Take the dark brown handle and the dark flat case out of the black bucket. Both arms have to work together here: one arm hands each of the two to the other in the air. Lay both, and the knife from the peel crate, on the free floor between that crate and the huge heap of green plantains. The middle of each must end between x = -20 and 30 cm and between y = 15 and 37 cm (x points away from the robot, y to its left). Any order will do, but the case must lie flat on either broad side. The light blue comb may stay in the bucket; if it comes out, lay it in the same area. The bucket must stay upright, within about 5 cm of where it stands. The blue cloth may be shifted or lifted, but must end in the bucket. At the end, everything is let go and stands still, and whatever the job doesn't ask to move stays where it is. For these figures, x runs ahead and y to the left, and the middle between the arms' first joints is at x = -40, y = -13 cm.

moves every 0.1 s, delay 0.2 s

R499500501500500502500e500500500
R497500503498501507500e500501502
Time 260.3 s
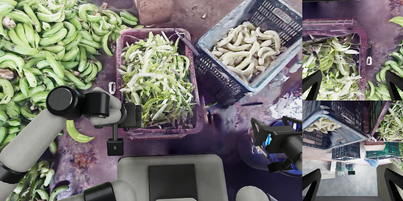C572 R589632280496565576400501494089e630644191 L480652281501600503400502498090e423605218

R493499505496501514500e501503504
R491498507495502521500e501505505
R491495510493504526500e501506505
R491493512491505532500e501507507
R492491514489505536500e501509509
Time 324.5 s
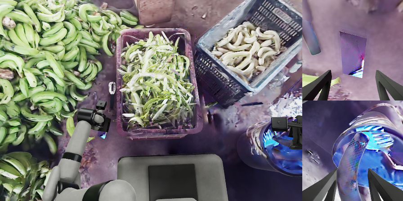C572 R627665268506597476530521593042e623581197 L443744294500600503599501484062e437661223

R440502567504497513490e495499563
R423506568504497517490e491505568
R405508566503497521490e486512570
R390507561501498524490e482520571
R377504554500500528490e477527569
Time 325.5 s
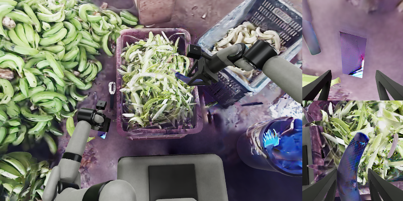C572 R533658323435573481511533594042e605595256 L443744294500600503599501484062e437661223

R401458507481506536490e459542529
R417454507479505535490e460539523
R434454507479505532490e462536517
R449457508479505528490e466531511
R463463508481504524490e470525507
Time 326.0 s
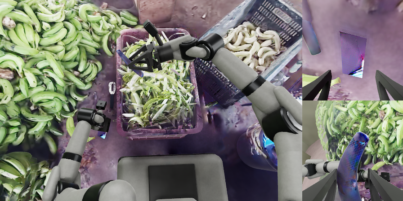C572 R483636327404513477489562578042e586614272 L443744294500600503599501484062e437661223

R474470509484503519490e475520505
R483479507487502514490e481514503
R490488505492501509490e488508501
R495496502496501504490e494504500
R499498502
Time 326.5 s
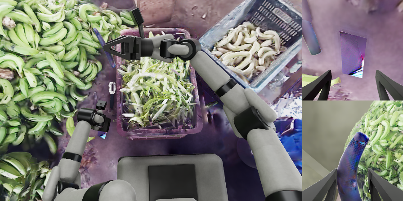C572 R468620330405475483470574560042e574624274 L443744294500600503599501484062e437661223

hold
hold
hold
L501498502500500498500e499497502
L503493506501500495500e496492504
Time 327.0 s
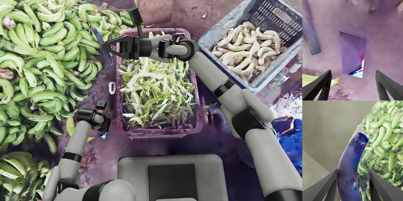C572 R468619331405473485469575558042e573625274 L443744294500600503599501484062e437660224

L508486511501499490500e493486506
L511473522504499485500e490479510
L513462529506499481500e488472511
L514452531506499479500e487466511
L515442533507499476500e487462511
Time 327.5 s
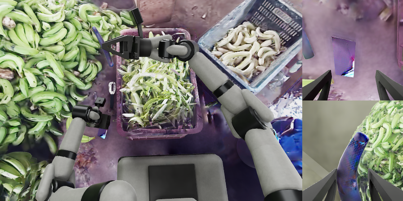C572 R468619331405472485469576558042e573625274 L447735299520598506597482484062e433652226

L516429536509499474500e487457509
L514417536511500473500e487454506
L514406534513501473500e489452503
L511399530514501473500e491451499
L509393524515502473500e493452496
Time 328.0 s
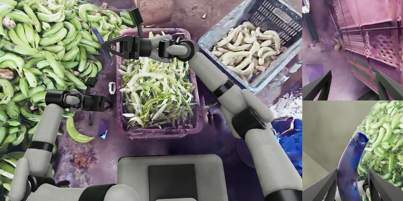C572 R468619331405472485469576558042e573625274 L456704314558579519581445480062e428635229

L505391518515503475500e495455493
L502393511516503477500e497458491
L501399505516503479500e498463489
L499411499514504482500e500469489
L498427496513504486500e501475490
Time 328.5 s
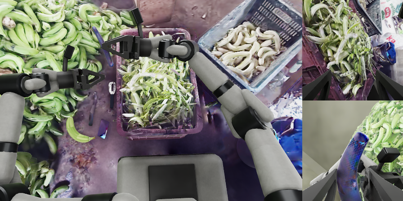C572 R468619331405472485469576558042e573625274 L460646323588534532546423456062e425612226

L498445495510503490500e501482492
L498466496506502494500e501489495
L499486498503501497500e500496498
L501496500
L501498500
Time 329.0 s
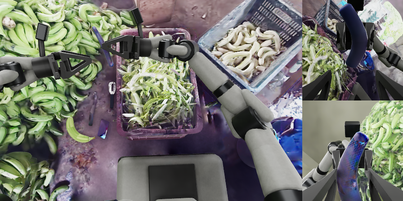C572 R468619331405472485469576558042e573625274 L459622321593517532533424443062e425603223

hold
L502498500
L502498500
hold
L511500503500497501507
L519501506499495502507
L520504506499495503500
L513502506500495502500
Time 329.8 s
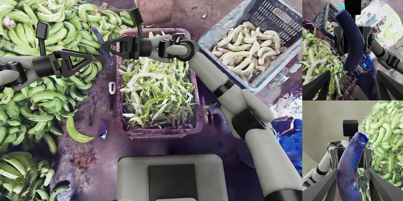C572 R468619331405472485469576558042e573625274 L462622322593515534533424444067e425602222

L510500504
L508501503
L508501503
L508501503
L508501503
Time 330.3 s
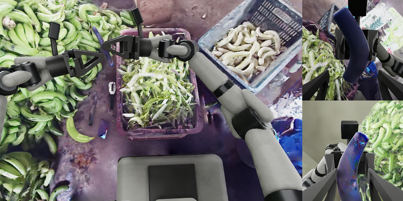C572 R468619331405472485469576558042e573625274 L468623325590518539538425446069e425602222

L507501502
L507501502
L506501502
L506501502
L504500501
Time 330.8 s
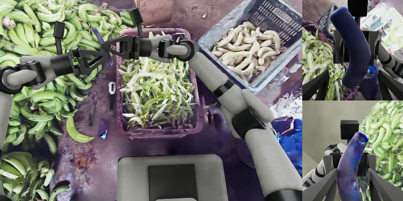C572 R468619331405472485469576558042e573625274 L470624326590517539538425446069e425602223

L502500501
hold
hold
hold
hold
hold
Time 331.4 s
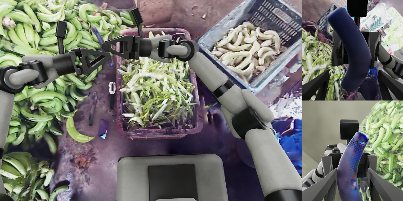C572 R468619331405472485469576558042e573625274 L471624326590518539538425446069e425603223

hold
L501500500500500501494
L501500500500500501494
L501500499500501500488
L500501500500501500488
L500500500500500500488
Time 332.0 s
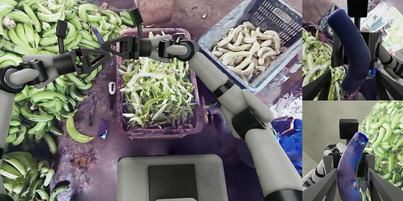C572 R468619331405472485469576558042e573625274 L471623326590518539538425446058e425603223

L500500500500500500488
L498500500500500500488
L499500500500500500488
L500500500500500500488
L500500500500500500494
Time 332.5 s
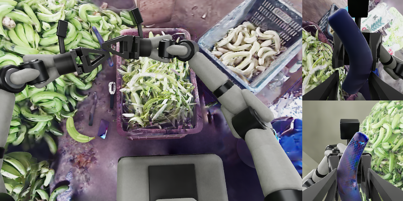C572 R468619331405472485469576558042e573625274 L471624327590518539538425446041e425603224

L499500500500500500494
L500499500500500500494
L500500499500500500504
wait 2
R500500500500500500527
R500500500500499500527
R500500500500500500524
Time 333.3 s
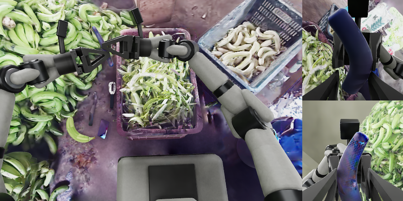C572 R468619331405472485469576558044e573625274 L471624327590518539538425446040e425603224

R499500499501500500505
hold
hold
hold
hold
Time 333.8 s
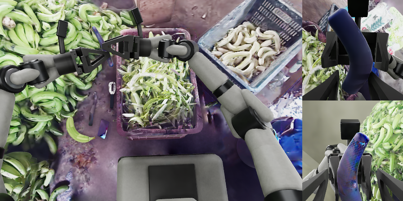C572 R468619331405472485469575558067e574625274 L471624326590518539538425446040e425603223

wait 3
R514504503e508501499
R539512506e525504496
R548516506e531505494
R530514505e519503496
R509504501
R497497496
R497497496
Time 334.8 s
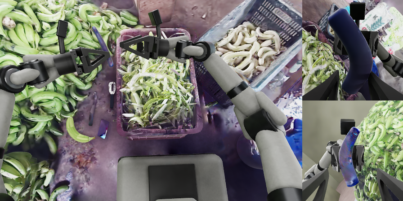C572 R482623335405472487470575559067e582626273 L471624326590518539538425446040e425603223

R498498497
R499499497
R499499498
hold
hold
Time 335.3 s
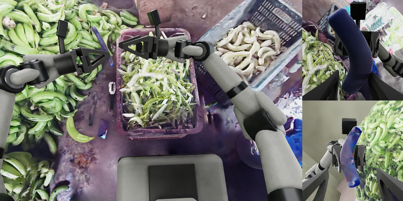C572 R481623334405472486469575559067e581626273 L471624326590518539538425446040e425603223

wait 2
L500504501e500501501
L497516502499499504500e500503502
L493534502497498508500e500505503
L490550503495497512500e501506504
L486569501493497516500e501508505
L483578498493498519500e502510506
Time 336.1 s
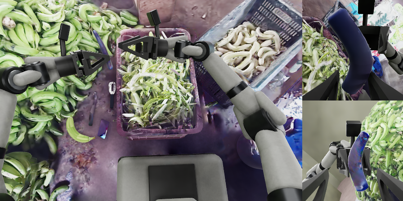C572 R481623334405472485469575558067e581626273 L469635326588528539546427450040e425604224

L478583493494499522500e502511505
L476589486493500524500e502512505
L473593479493502526500e502513506
L470595471493505527500e503514506
L468592465493508528500e503515506
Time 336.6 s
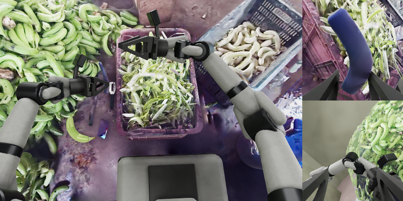C572 R481623333405472485469575558067e581626273 L459679319569565531572444459040e426609226

L467585461495511529500e504515505
L468578458496515528500e504514505
L469571455496518526500e504514505
L469562456497520525500e504514504
L472552459498522523500e504513503
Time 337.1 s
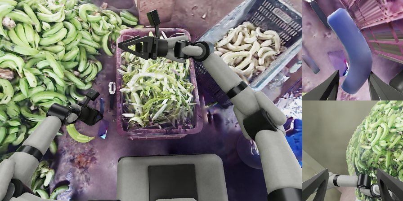C572 R481623333405472485469575558067e581626273 L444719298537592511581473448040e428615228

L476545461499524520500e504512503
L480539464499524517500e504512503
L484532468500524514500e504511502
L488526473500524511500e504509502
L492522476500522509500e503508502
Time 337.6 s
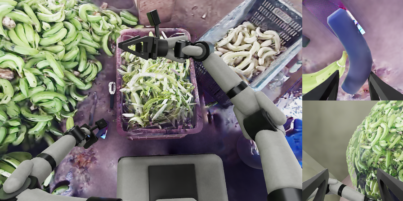C572 R481623333405472485469575558067e581626273 L432744275503600497559496419040e429621229

L494517482501519507500e503507502
L497513486501516504500e502506501
L498509491501512503500e502504501
L498505497501507502500e501503501
L500503501501503501500e501502501
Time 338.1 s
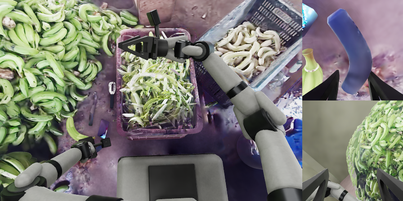C572 R481623333405472485469575558067e581626273 L429754262489599496529499404040e431625230

L500501503
L499500503
L499500503
L499500504
L499500503
L499500502
hold
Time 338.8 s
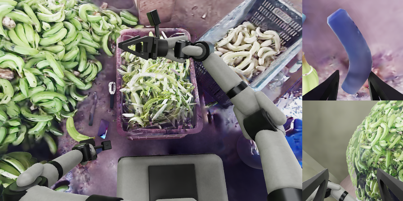C572 R481623333405472485469575558067e581626273 L429755261488599496525499403040e431625230

hold
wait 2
L500503500
L500505500
L500505501
L502504499
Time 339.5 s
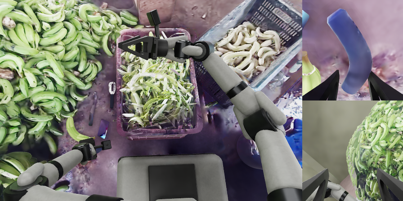C572 R481623333405472485469575558067e581626273 L428755262487599497525500403040e431626230

L502504500
L501505501
L501506501
L502504502
L502504502
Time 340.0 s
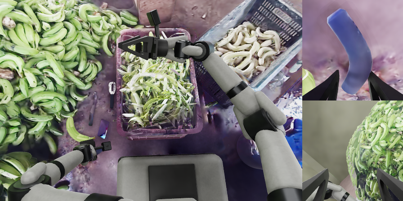C572 R481623333405472485469575558067e581626273 L428758260487599496525499403040e432628231

L502505503
L502504502
L502504501
L502504501
L500500500
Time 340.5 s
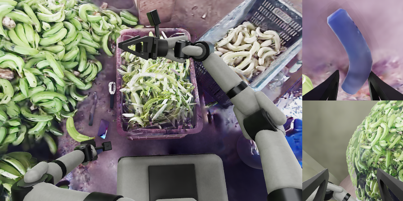C572 R481623333405472485469575558067e581626273 L428760261487599496525499403040e432630231

L500500500
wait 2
L500500500500500500517
L501500500500500500517
L501500500500500500511
hold
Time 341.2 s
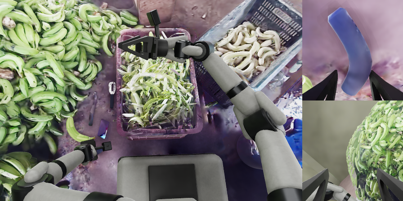C572 R481623333405472485469575558067e581626273 L428760261487599496524500403050e432629231

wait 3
L500478500
L500455500
L496441503
L491441502
L492465498
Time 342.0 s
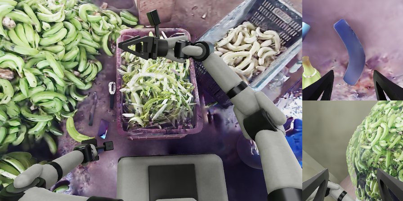C572 R481623333405472485469575558067e581626273 L431747262489599498522501402056e430621228

L497488498
L499500496
L499501495
L499501494
L499501495
L500501496
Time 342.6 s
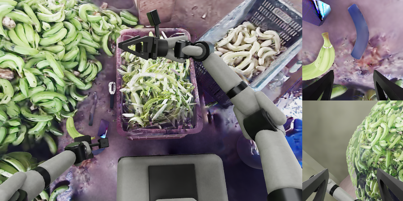C572 R481623333405472485469575558067e581626273 L429737263488599499523502403056e429610224

L500501497
L500501498
hold
hold
hold
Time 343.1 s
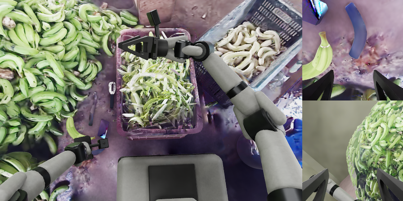C572 R481623333405472485469575558067e581626273 L429737262487599498524501403056e429610224

hold
hold
hold
hold
hold
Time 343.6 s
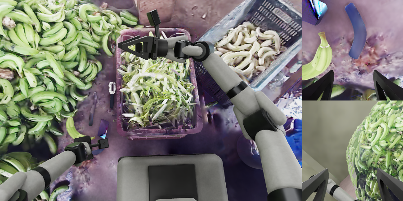C572 R481623333405472485469575558067e581626273 L429737262488599498524501403056e429611224

hold
hold
hold
hold
hold
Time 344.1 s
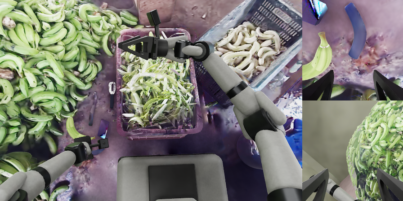C572 R481623333405472485469575558067e581626273 L429737262488599498524501403056e429611224

done
